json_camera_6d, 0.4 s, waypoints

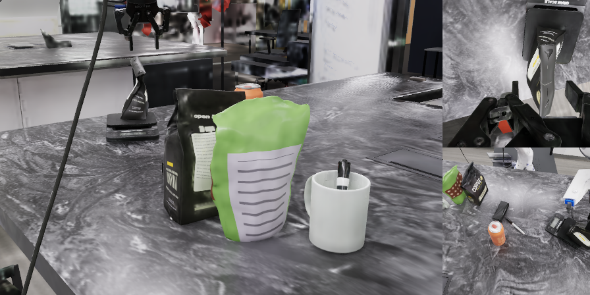R -200 -262 1291, -3 89 46, -96 10 -26, 62. Camera 354, 0 -95 -30
{"arm": {"position": [-0.200, -0.262, 1.291], "rotation": [0.275, 0.449, -0.850, -0.961, 0.102, -0.258], "gripper": 0.062}}

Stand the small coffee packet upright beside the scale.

{"arm": {"position": [-0.223, -0.220, 1.316], "rotation": [0.288, 0.448, -0.846, -0.956, 0.088, -0.279], "gripper": 0.062}}
